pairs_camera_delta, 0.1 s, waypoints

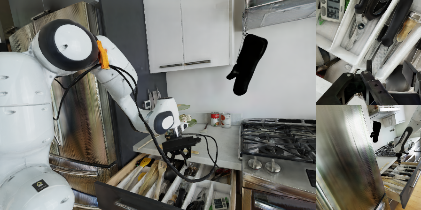R 109 293 759, 24 94 25, -97 24 4, 48. Camera 454, -9 -98 -17

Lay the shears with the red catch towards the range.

position x=+10 y=+19 z=-36 rotation rx=+0.1 ry=+13.1 rz=+0.7 grip=-1
